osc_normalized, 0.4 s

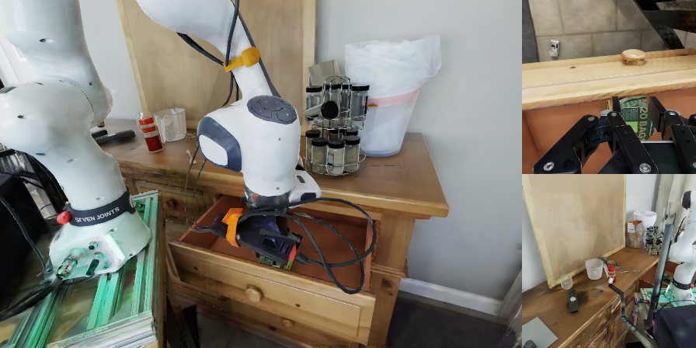R 322 -182 -63, -2 20 -98, -69 71 16, 36. Camera 201 -579 352, 26 85 -46, 94 -33 -8

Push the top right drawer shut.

[-0.072, -0.222, -0.047, 0.400, -0.063, -0.093, 0.99]
